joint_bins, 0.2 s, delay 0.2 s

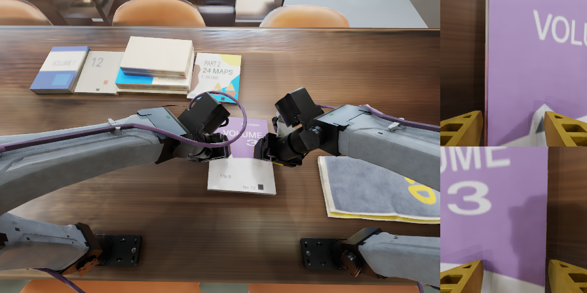R joints 28 89 51 -37 -15 37, 247 -130 46, 9 33 -94, -11 -93 -34, 46. L joints -47 99 63 -30 2 -53, 259 18 60, 24 -32 -92, 5 -94 34, 45. Camera 54 1 554, 41 1 -91, 1 -100 0

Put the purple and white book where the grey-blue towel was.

148 133 131 134 136 146 125 140 111 112 122 140 136 123
